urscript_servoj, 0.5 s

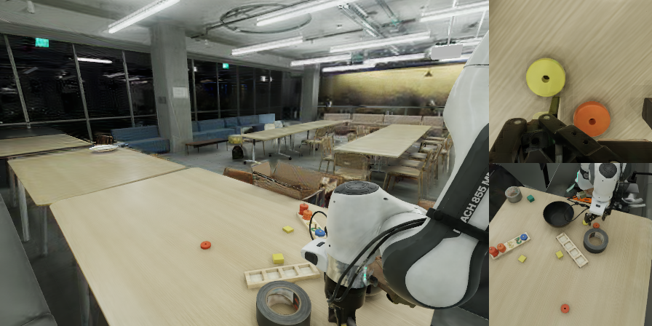R joints 16 -2 8 -164 0 162 -18, 326 145 12, -1 -1 -100, -67 75 0, 79. Camera 189 554 508, 69 -68 -26, -71 -71 -1
servoj([0.2725, -0.0434, 0.1408, -2.8595, 0.0013, 2.8201, -0.3201])
rq_move(15)

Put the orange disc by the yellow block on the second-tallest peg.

servoj([0.2602, -0.0080, 0.1351, -2.8115, -0.0174, 2.8192, -0.3308])
